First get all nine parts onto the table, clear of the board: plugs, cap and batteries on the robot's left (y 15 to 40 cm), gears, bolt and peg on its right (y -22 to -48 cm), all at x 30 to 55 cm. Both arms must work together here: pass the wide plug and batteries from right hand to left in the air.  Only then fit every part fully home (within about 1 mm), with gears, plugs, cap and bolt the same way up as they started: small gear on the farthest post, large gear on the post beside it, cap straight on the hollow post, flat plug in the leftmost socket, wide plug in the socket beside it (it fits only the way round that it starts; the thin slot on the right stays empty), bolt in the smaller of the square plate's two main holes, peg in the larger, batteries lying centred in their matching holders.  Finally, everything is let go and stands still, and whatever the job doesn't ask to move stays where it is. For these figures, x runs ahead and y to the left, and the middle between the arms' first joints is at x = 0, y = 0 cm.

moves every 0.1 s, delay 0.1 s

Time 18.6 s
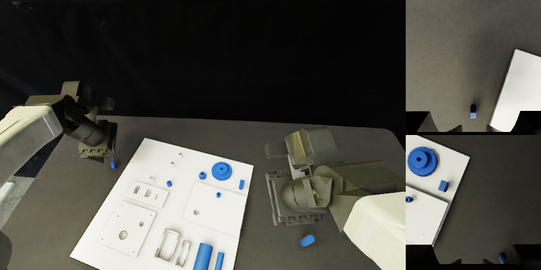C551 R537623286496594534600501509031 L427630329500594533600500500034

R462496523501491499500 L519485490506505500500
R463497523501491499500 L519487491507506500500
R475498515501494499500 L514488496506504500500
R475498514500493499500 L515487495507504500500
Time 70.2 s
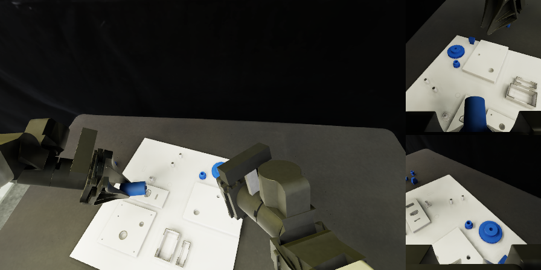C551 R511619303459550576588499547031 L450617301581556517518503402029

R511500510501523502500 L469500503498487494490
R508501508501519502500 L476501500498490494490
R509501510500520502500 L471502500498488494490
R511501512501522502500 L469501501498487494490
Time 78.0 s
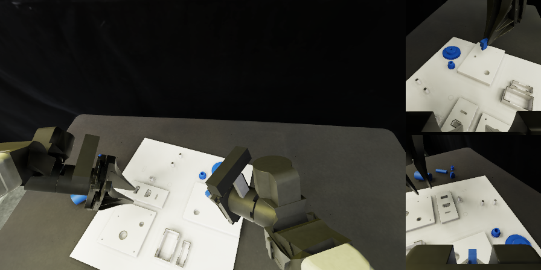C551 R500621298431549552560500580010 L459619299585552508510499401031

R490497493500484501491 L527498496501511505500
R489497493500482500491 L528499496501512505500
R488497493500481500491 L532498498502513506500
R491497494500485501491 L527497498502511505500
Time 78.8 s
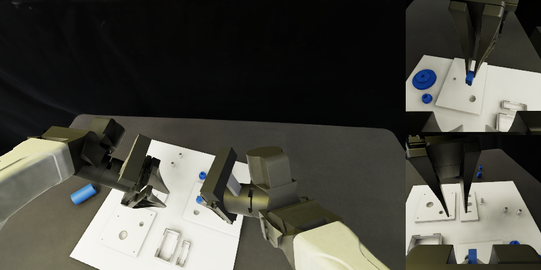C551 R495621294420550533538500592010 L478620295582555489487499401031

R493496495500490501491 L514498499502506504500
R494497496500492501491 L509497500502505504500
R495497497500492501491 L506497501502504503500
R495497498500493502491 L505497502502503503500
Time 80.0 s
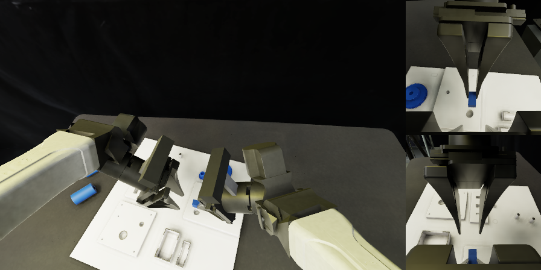C551 R493621292416549523527500596010 L485620294580557481478498402031

R498497500 L499497503502501502500
R499498500 L500497503
L500498502
hold
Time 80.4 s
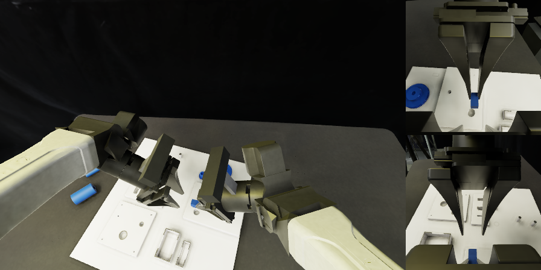C551 R492620292415548522526500597010 L485619295579558482477500403031

L499502499
hold
hold
hold
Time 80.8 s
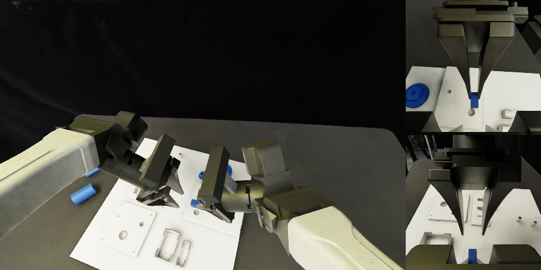C551 R492620292415548522526500597010 L485619294579559481477500403031

hold
L502500499
L504500498
L507500498
L510500497
L512500497
L511500498
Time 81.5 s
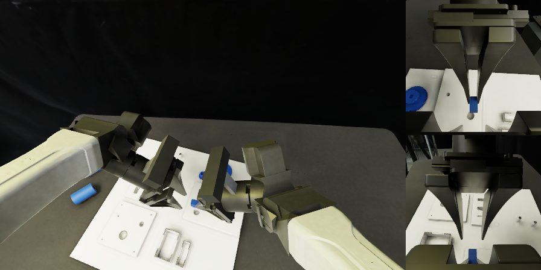C551 R492620292415548522526500597010 L488619293578559480475500403031

L507500498
L506500498
L506500498
L506500498
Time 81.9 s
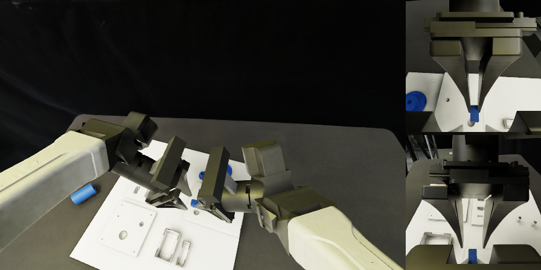C551 R492620292415548522526500597010 L490620293578559480476499403031

L506499497
L505498498
L504498498
L503497499
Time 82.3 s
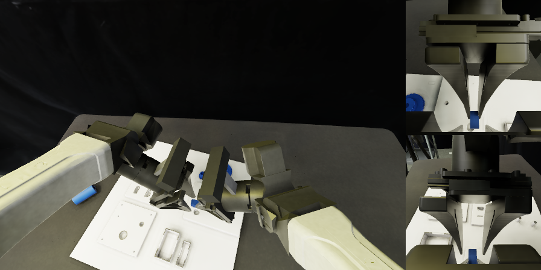C551 R492620292415548522526500597010 L492620293578559480476499403031

L502497499
L500497499
L500497499
L499497498
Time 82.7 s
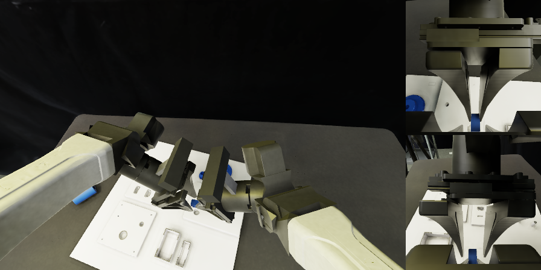C551 R492620292415548522526500597010 L493620293578559480476499403031

L499497498
L500496498
L500494500
L501492501503499499500
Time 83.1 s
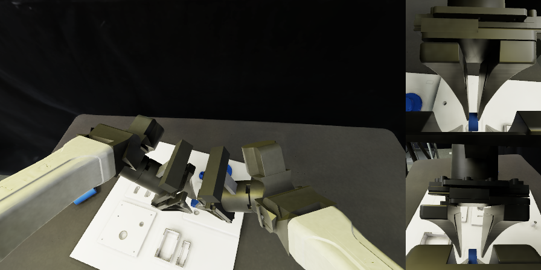C551 R492620292415548522526500597010 L492621292578559480477498403031

L501493501503500499500
L500497500
hold
L500502500
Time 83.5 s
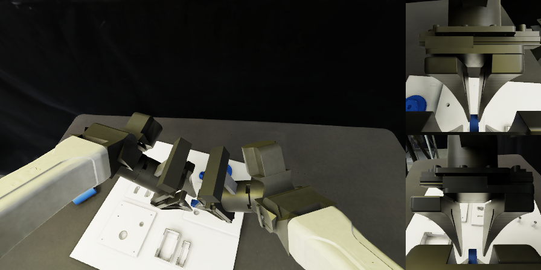C551 R492620292415548522526500597010 L493619292579559482477501403031

L500502500
L500502500
L500502500
L500502500
L500502500
L500502500
L500502500
L500502499
L500502499
L500502499
L500502500
L500502500
L499502500
hold
L500502500499500500469
L499502500499500500469
L499502500499500500482
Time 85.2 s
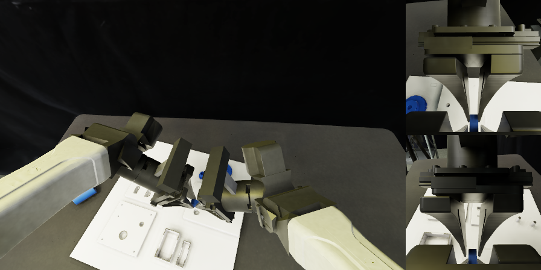C551 R492620292415548522526500597010 L493619293579559482477502403009

L499502499499500500491
L499502499499500500491
L499501499499500500491
L500501499
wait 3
R500499500500500500527
R500499500500500500527
R500499500500500500525
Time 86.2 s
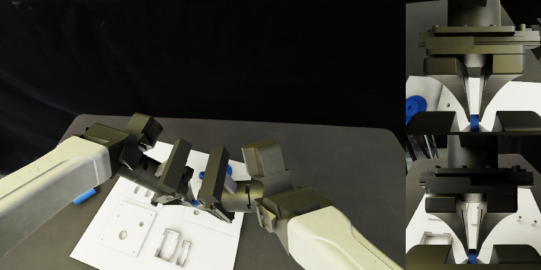C551 R492621292415548522526501597033 L493620292578559481477500403009

hold
L501497502
L501497502
L501497502
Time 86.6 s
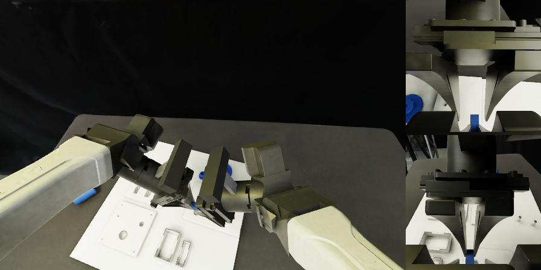C551 R492621292415548522526501597037 L492620292578559481477499403009

L501497502
L501497502
L501497502
R502499500 L500497502
R505498500 L500497501
R511497499 L496497501
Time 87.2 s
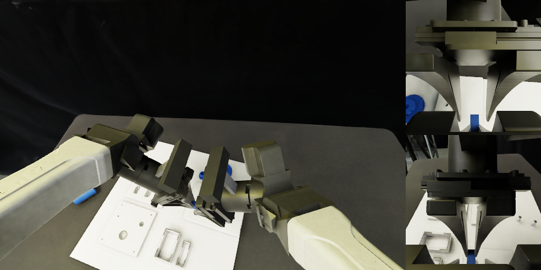C551 R492621292415548522526501597037 L493620292578559481477500403009

R516496497 L493496502
R517495497499502499500 L488495503500499500491
R515493497499504498500 L482494504
R506492503498508495500 L473493503500496500491
